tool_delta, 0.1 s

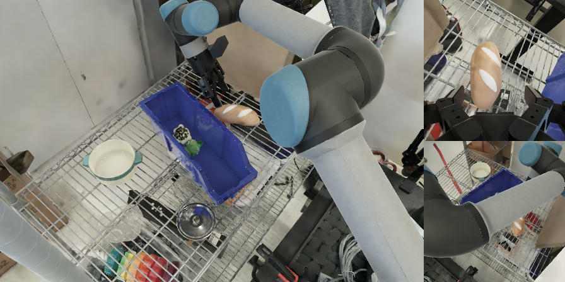R 30 734 693, 46 82 -35, -24 -26 -94, 84. Camera 825, 0 81 59, 100 0 0

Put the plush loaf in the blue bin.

R499500502500500500500
